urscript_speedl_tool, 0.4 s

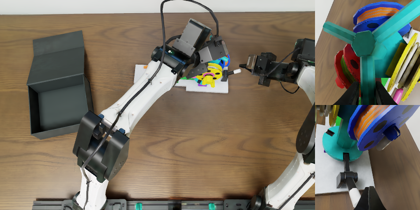R 274 800 415, -75 51 42, 21 -42 88, 0. L 115 723 407, 39 78 49, 37 36 -86, 16. Camera 915, -2 94 33, 100 2 0

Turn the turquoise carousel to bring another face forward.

speedl(in_tool([0.000, -0.002, 0.000, 0.00, 0.00, 0.00]), a=5) # right
rq_move(255) # right
speedl(in_tool([0.000, -0.004, 0.002, -0.01, 0.01, 0.08]), a=5) # left
rq_move(213) # left
